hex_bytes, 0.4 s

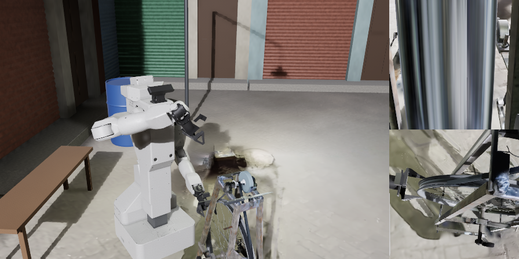R 19 677 1691, 49 83 27, 48 0 -88, 89. L 98 1277 1896, 35 28 -90, -93 0 -36, 83. Base. Head 0 41. Camera 1840, 0 34 94, 100 0 0

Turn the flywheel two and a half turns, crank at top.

8008008008008008000004B58087E67F1A5E81E11F800800800800800
